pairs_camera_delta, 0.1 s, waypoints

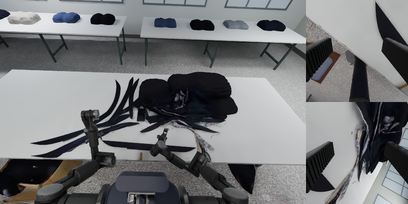R 122 274 1202, 35 -16 92, 16 -96 -22, 75. L -459 325 1122, -3 72 69, 76 -43 49, 74. Camera 1211, 3 -67 -74

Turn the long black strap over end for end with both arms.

R: position x=-103 y=-55 z=-82 rotation rx=+16.2 ry=-1.4 rz=-19.8 | L: position x=-1 y=-2 z=-1 rotation rx=+0.0 ry=+0.1 rz=+0.1
